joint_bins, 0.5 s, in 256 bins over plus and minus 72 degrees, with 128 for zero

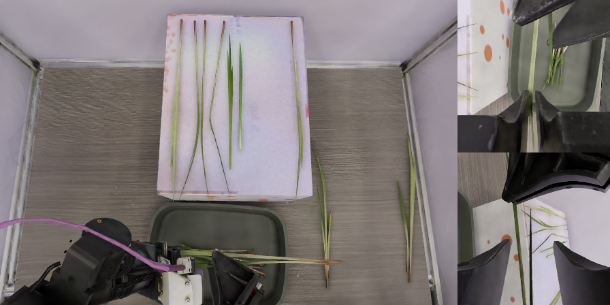R joints 64 62 51 0 10 -62, 215 12 310, 57 80 -17, 45 -13 88, 52. L joints -32 82 95 -69 32 49, 234 79 289, 11 -70 -71, -99 -3 -12, 6. Camera 298 -5 851, 21 -2 -98, -1 -100 2

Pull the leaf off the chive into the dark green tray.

130 126 128 126 131 129 7 128 128 128 128 128 128 6
